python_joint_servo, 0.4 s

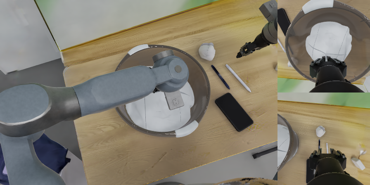R joints -99 -55 8 89 130 -20 -23, 464 -516 154, 24 3 -97, 9 -100 0, 39. L joints 148 87 -106 -89 18 0 68, 463 -165 129, 32 -14 -94, 8 99 -12, 10. Camera 119 63 948, 39 -16 -91, -37 -93 0
right.servo_j([-1.725, -0.954, 0.141, 1.558, 2.271, -0.341, -0.394])
right.gripper.move(0.039)
left.servo_j([2.577, 1.526, -1.844, -1.557, 0.317, -0.007, 1.182])
left.gripper.move(0.010)

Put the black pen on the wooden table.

right.gripper.move(0.040)
left.servo_j([2.582, 1.523, -1.839, -1.591, 0.318, 0.021, 1.188])
left.gripper.move(0.000)
